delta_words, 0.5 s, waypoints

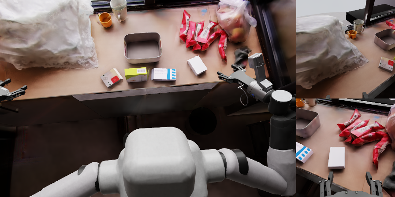R 357 771 340, -41 57 71, 89 6 46, 70. L -520 683 239, 33 59 73, 92 -1 -40, 70. Camera 906, 0 97 26, 100 0 0

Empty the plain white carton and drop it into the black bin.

R left 73 down 55 away 29 tipnear 3 ccw 1 tipright 5
